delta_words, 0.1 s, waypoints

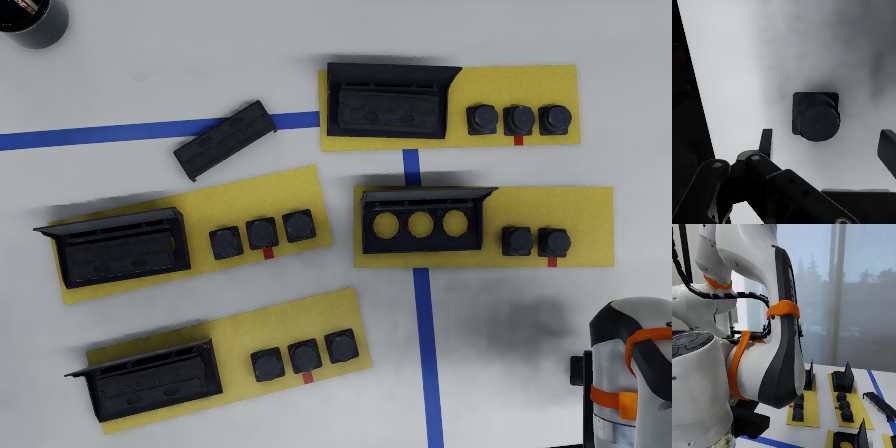R 428 905 -164, -1 100 0, 3 0 100, 79. Camera 966, 6 100 5, 100 -6 0

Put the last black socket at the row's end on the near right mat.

R right 3 down 15 away 3 open 1
